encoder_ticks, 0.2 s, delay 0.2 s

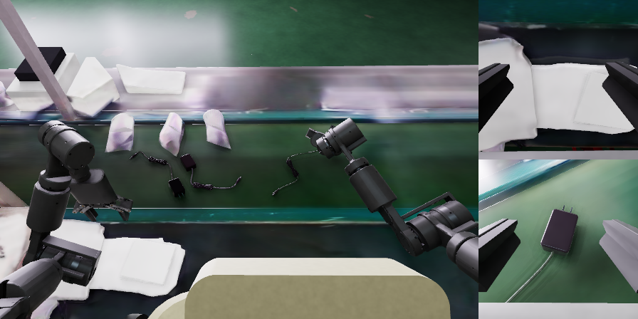R joints -39 96 63 -52 -18 69 60, 733 -259 67, 68 -28 -67, -46 -88 -11, 72. L joints -126 -79 111 -111 -34 140 -39, 402 425 107, -3 0 -100, 3 -100 0, 78. Camera -7 43 895, 62 2 -79, 1 -100 -2
1601,3138,2760,1452,1840,2829,2728,72,613,1154,3306,780,1663,3641,1602,78

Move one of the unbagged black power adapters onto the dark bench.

1645,3168,2798,1673,1788,2663,2781,72,613,1154,3306,780,1663,3641,1602,78
